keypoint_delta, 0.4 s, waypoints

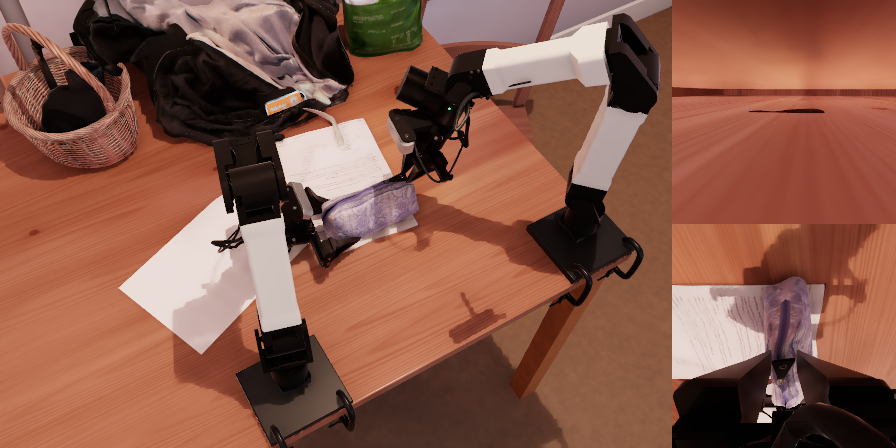R 133 1040 815, -33 93 -14, 35 -2 -94, 21. L 18 1117 757, 90 27 34, -35 0 94, 80. Camera 1146, 0 83 56, 100 0 0

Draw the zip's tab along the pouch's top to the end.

R501500500500500495497500504 L500500500514500461486500536
